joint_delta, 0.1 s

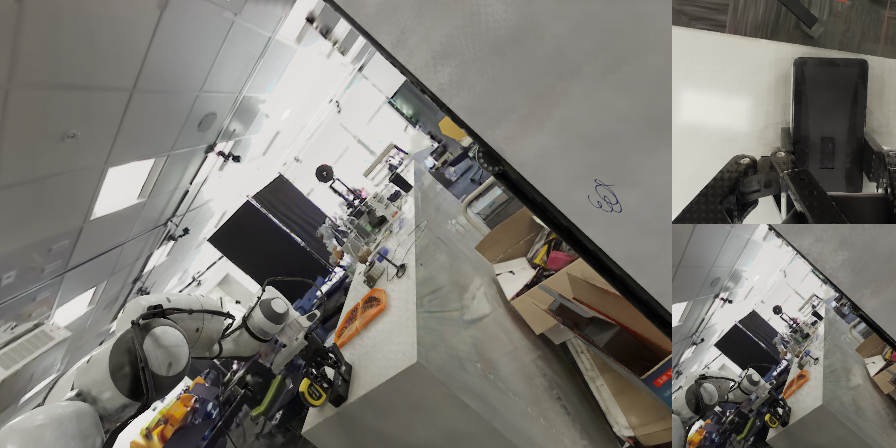R joints 21 37 26 -90 -15 108 10, 460 423 18, -19 -16 -97, -64 77 0, 49. Camera 294 -439 383, 55 83 -7, 52 -41 -75

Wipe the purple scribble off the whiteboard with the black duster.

R498498501499503495499460
